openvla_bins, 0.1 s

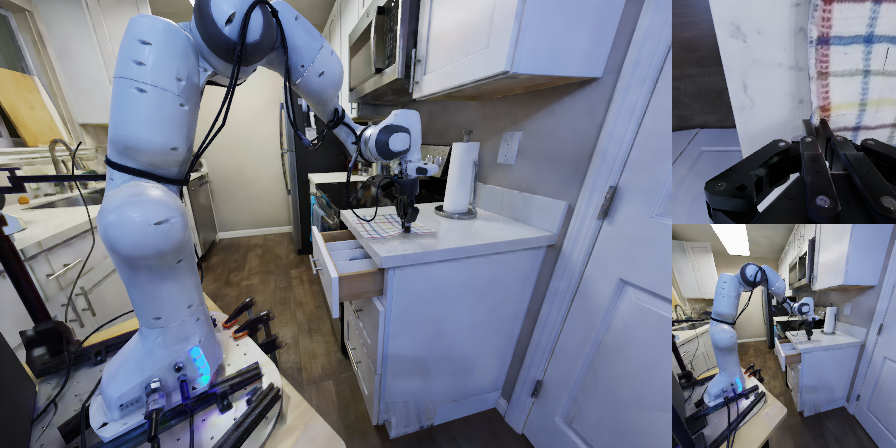R 225 14 764, 10 93 34, -13 -33 94, 9. Camera 324, -2 -94 -34

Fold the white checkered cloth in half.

127 119 132 128 128 127 0
